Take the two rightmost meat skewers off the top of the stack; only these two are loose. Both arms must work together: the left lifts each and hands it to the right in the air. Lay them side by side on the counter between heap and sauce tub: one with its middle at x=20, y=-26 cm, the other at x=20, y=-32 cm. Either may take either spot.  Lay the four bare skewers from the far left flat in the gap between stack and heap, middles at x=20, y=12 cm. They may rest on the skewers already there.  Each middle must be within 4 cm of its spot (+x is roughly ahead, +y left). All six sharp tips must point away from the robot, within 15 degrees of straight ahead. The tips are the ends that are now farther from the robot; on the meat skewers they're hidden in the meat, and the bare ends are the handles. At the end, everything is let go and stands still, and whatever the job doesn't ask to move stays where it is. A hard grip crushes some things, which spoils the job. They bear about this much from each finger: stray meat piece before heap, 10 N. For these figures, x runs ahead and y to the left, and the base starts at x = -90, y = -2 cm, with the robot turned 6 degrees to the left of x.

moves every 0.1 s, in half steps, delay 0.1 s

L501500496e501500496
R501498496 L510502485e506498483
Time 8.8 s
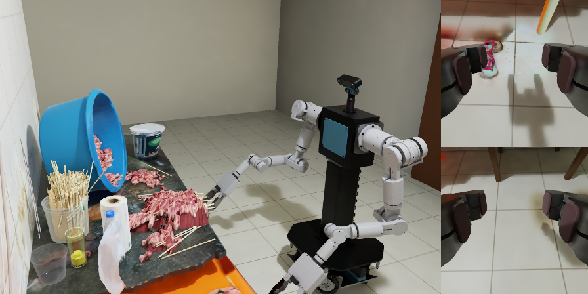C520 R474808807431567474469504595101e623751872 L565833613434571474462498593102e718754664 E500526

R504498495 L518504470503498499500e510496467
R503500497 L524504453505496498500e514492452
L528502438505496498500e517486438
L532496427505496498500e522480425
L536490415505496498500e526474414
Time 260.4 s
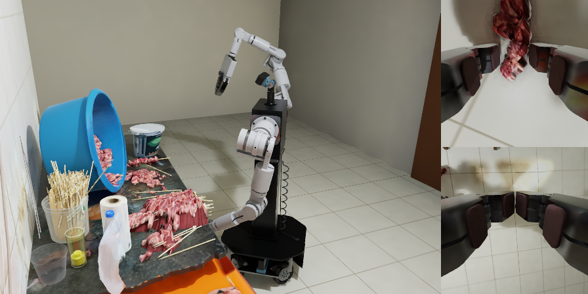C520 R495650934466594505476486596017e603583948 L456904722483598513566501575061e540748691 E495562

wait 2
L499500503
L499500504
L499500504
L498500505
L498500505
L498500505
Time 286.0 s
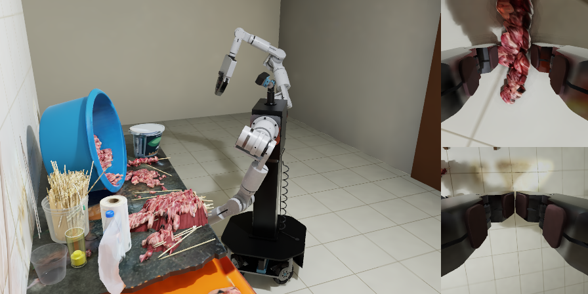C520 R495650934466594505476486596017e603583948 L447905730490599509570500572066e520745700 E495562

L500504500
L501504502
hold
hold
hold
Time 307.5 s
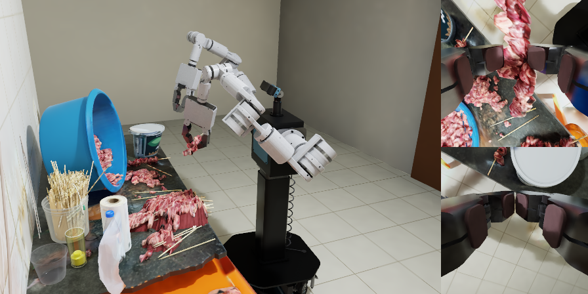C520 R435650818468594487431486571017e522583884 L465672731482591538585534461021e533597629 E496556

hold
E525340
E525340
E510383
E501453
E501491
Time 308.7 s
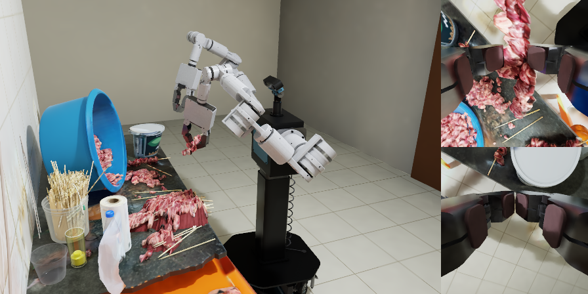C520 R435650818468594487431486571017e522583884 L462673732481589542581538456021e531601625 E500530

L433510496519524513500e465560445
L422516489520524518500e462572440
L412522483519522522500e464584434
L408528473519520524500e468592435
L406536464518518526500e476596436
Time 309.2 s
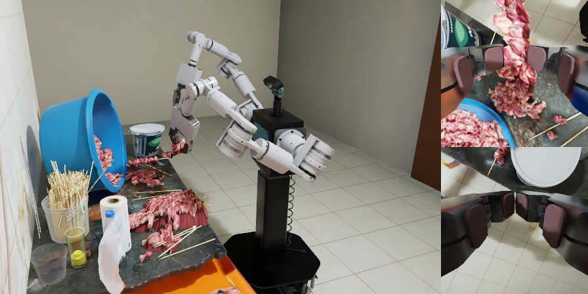C520 R435650818468594487431486571017e522583884 L440676729477576561560560448021e523618611 E500530

L407544454516516525500e484596438
L415548448512512524500e490592444
L425546447510506523500e497582448
L441544451507504520500e504570455
L457538460505504514500e503552472
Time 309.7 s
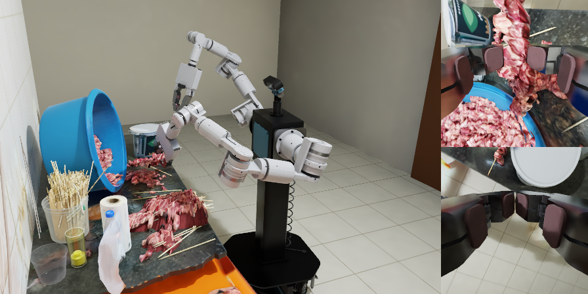C520 R435650818468594487431486571017e522583884 L419687716468563571538577449021e520639598 E500530

L475522477502502507500e502532486
L490508491e502512494
hold
hold
hold
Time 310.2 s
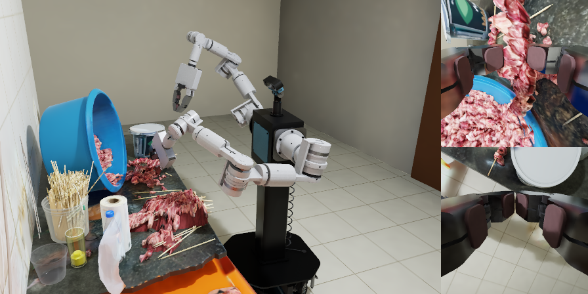C520 R435650818468594487431486571017e521583884 L416691713466561572536579450021e520645594 E500530

hold
R501500498500500500540
R501500496500500500540
R502500494500500500528
R502500494500500500514
R502500494500500500505
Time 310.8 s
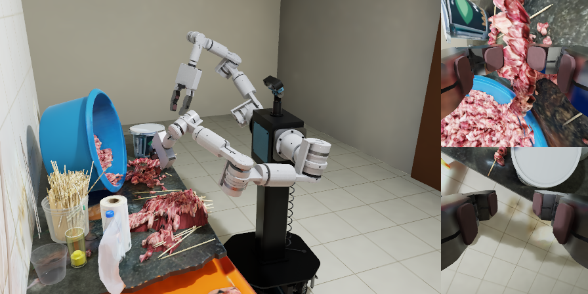C520 R435650817468594487431486571072e521583884 L416691713466561572536579450021e520645594 E500530

R502500494
R501500496
R502500494
R502502494
R501500496
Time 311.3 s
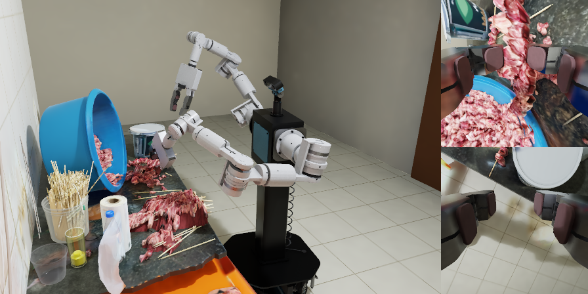C520 R435650816468594487431486571072e521583883 L416691713466561572536579450021e520645594 E500530

hold
hold
hold
hold
hold
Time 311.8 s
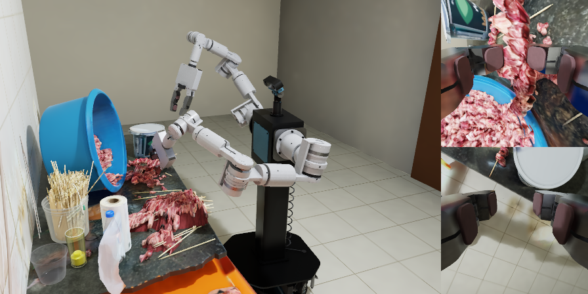C520 R435650816468594487431486571068e521583883 L416691713466561572536579450021e520645594 E500530

R500500500500500500505
hold
hold
hold
R500500500500500500505
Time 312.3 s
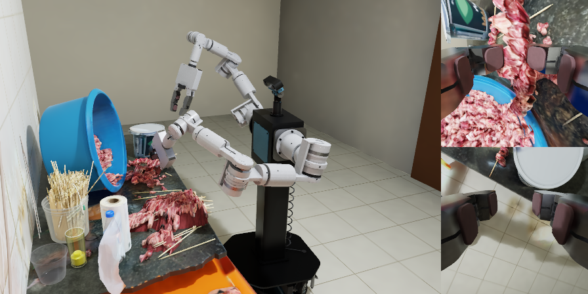C520 R435650816468594487431486571073e521583883 L416691713466561572536579450021e520645594 E500530

hold
hold
hold
hold
hold
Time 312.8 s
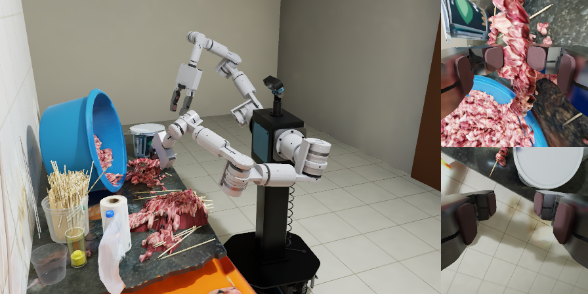C520 R435650816468594487431486571070e521583883 L416691713466561572536579450021e520645594 E500530

hold
R500502500500500500505
hold
hold
hold
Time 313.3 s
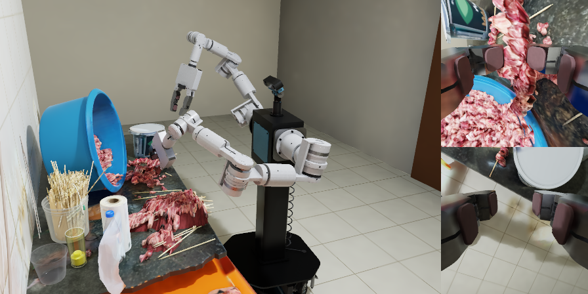C520 R435650816468594487431486571068e521583883 L416691713466561572536579450021e520645594 E500530

R500500500500500500505
hold
hold
hold
hold
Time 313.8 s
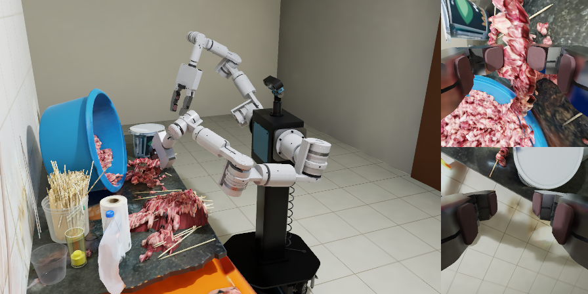C520 R435650816468594487431486571073e521583883 L416691713466561572536579450021e520645594 E500530

hold
hold
R500500500500500500505
hold
R503504490499500498500e496498493
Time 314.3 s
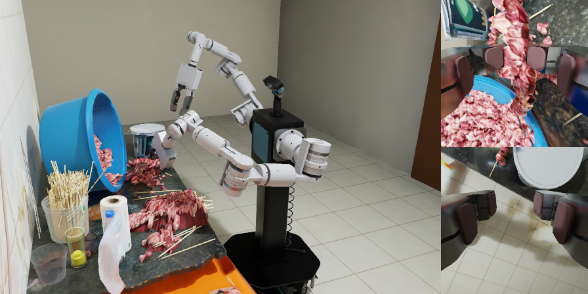C520 R435650816468594487431486571069e520582882 L416691713466561572536579450021e520645595 E500530

R504516468496498493500e484494483
R506530438492496485506e470494473
R510540409485496477500e456494461
R510548387480498474500e446496453
R505552371477500471500e438500446
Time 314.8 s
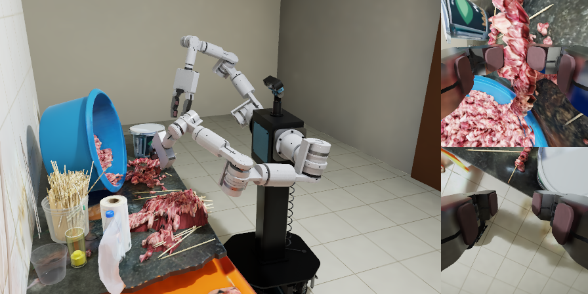C520 R438657796483595475428505569070e512582875 L416691713466561572536579450021e520645595 E500530

R502550362475500469500e429504440
R495548358475504470500e426510435
R484546357475508470500e427516433
R475542363474510472505e427522433
R464542372476512475500e432528436
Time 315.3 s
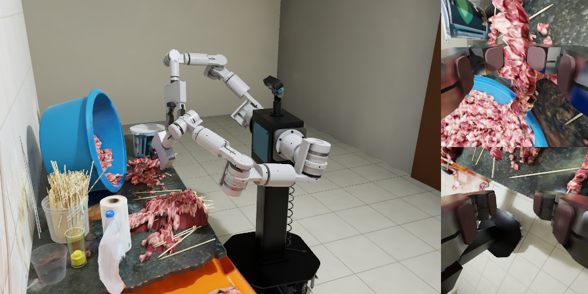C520 R436668757506587451438542566073e495585859 L416691713466561572536579450021e520645595 E500530

R462540386479514478500e439530442
R459536404482514483500e449530449
R463530424485512486505e460528458
R469526446491508489500e468524466
R482516468493504494500e480514480
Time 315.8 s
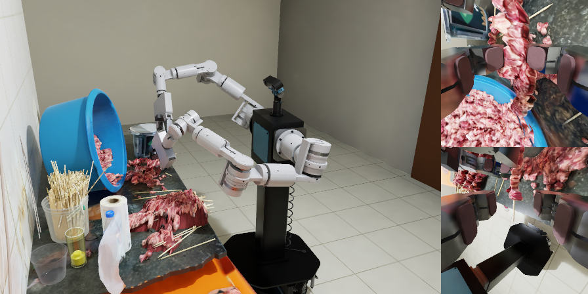C520 R426675733513576437453561564068e483591847 L416691713466561572536579450021e520645594 E500530

R495508488e495504495
R500502500500500500505
hold
hold
hold
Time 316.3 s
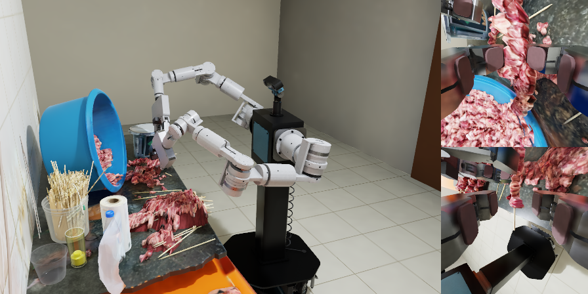C520 R425676732513575436454562563070e481592845 L416691713466561572536579450021e520645594 E500530

hold
hold
hold
R500502500500500500505
hold
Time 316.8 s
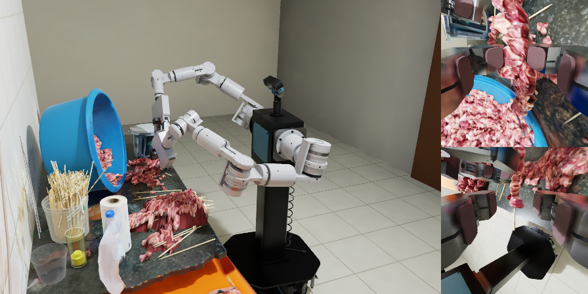C520 R425676732513575436454562563072e481592845 L416691713466561572536579450021e520645594 E500530

hold
hold
R500500500500500500506
hold
hold
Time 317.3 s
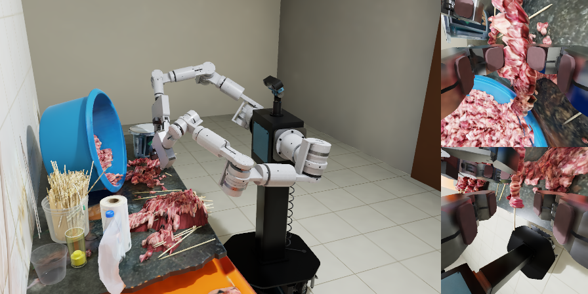C520 R425676732513575436454562563068e481592845 L416691713466561572536579450021e520645594 E500530

hold
hold
hold
hold
R500500500500500500505
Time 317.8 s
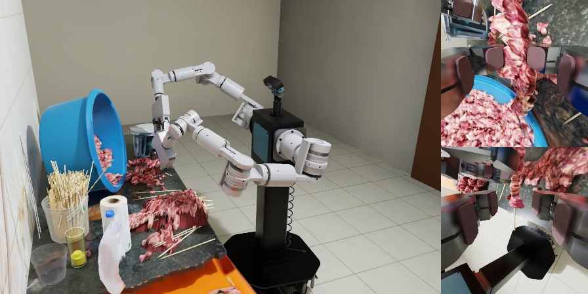C520 R425676732513575436454562563072e481592845 L416691713466561572536579450021e520645594 E500530

hold
hold
hold
R500500500500500500505
hold
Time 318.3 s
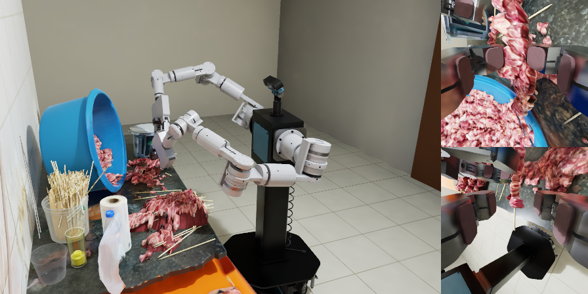C520 R425676732513575436454562563072e481592845 L416691713466561572536579450021e520645594 E500530

hold
R500500500500500500505
hold
hold
hold
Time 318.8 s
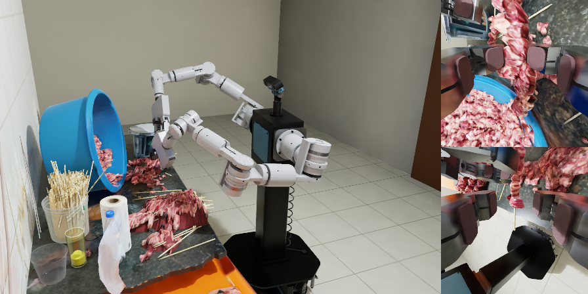C520 R425676732513575436454562563068e481592845 L416691713466561572536579450021e520645594 E500530

R500500500500500500505
hold
hold
hold
R500500500500500500506
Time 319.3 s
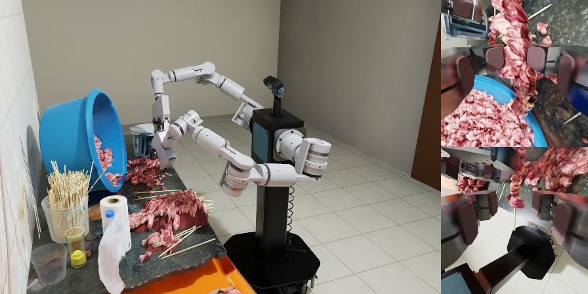C520 R425676732513575436454562563073e481592845 L416691713466561572536579450021e520645594 E500530

hold
hold
hold
hold
hold
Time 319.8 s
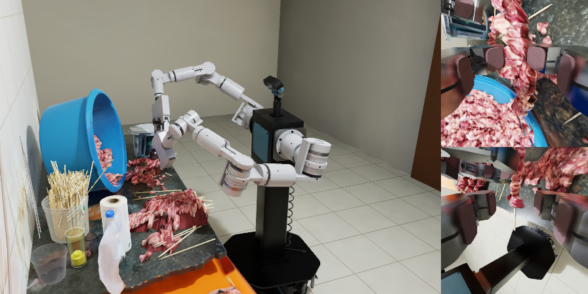C520 R425676732513575436454562563072e481592845 L416691713466561572536579450021e520645594 E500530

hold
hold
hold
hold
hold
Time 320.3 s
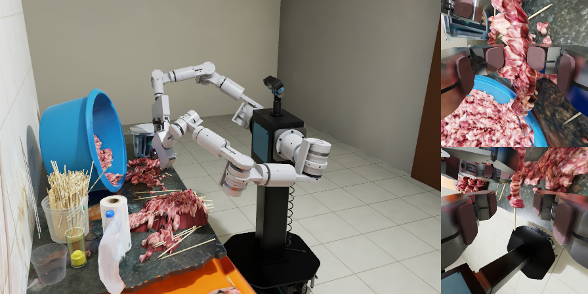C520 R425676732513575436454562563068e481592845 L416691713466561572536579450021e520645594 E500530

R500500500500500500505
hold
hold
hold
R500500500500500500505
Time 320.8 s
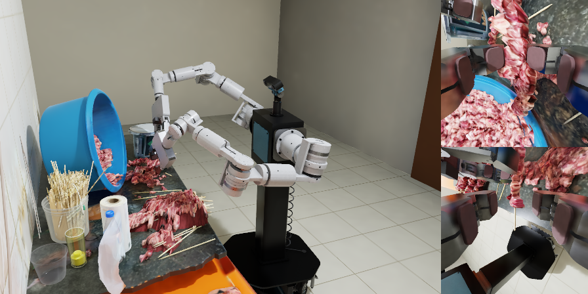C520 R425676732513575436454562563073e481592845 L416691713466561572536579450021e520645594 E500530

hold
hold
hold
hold
hold
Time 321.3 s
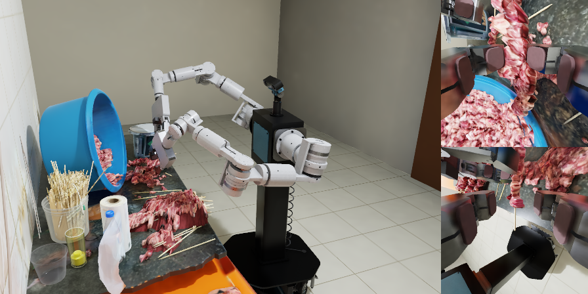C520 R425676732513575436454562563071e481592845 L416691713466561572536579450021e520645594 E500530

hold
R500500500500500500505
hold
hold
hold
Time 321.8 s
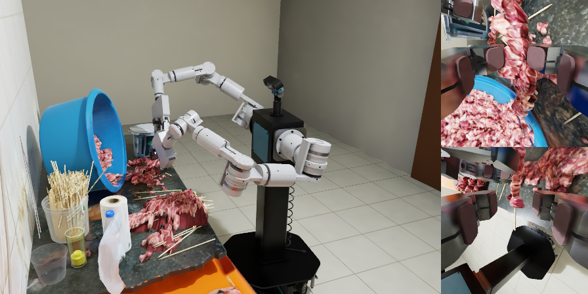C520 R425676732513575436454562563067e481592845 L416691713466561572536579450021e520645594 E500530

R500500500500500500506
hold
hold
hold
hold
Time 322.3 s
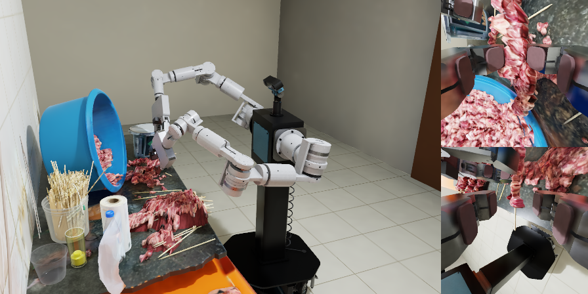C520 R425676732513575436454562563073e481592845 L416691713466561572536579450021e520645594 E500530

hold
hold
R498500499500500500505
hold
hold
